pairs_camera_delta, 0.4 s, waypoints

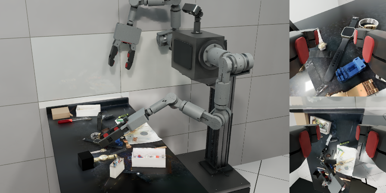R -178 -218 2203, -25 94 22, 90 14 42, 106. L -232 246 1761, -85 53 8, 1 -13 99, 106. Camera 870, 0 -94 -34

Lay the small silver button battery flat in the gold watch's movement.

R: position x=-1 y=-1 z=+1 rotation rx=-0.1 ry=+0.0 rz=+0.1 | L: position x=+0 y=-6 z=+17 rotation rx=+0.1 ry=+0.6 rz=-0.3
